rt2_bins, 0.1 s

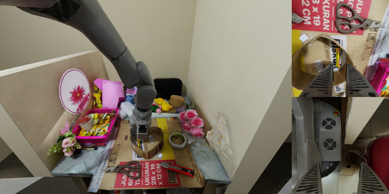R -201 -270 -166, 34 0 -94, 0 -100 0, 119. L 219 79 81, 25 17 -95, -8 99 15, 39. Base. Camera -249 22 567, 89 1 -46, -2 -100 -5

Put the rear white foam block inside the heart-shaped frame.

0 128 128 128 128 128 128 2 138 128 138 126 123 122 103 128 128 128
